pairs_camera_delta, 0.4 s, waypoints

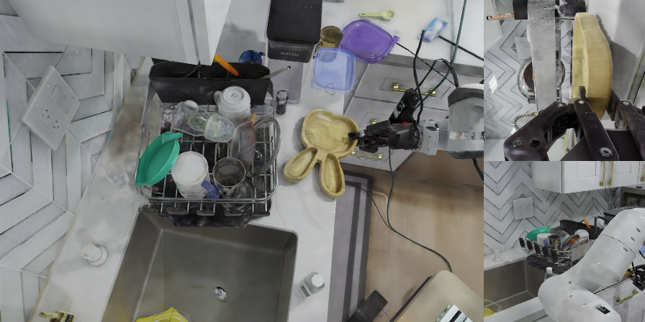R 302 -62 928, -100 4 0, 2 47 88, 25. Camera 814, 1 -45 -89

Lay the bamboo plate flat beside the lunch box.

position x=+3 y=-4 z=+1 rotation rx=+0.9 ry=-0.6 rz=+2.1 grip=-25
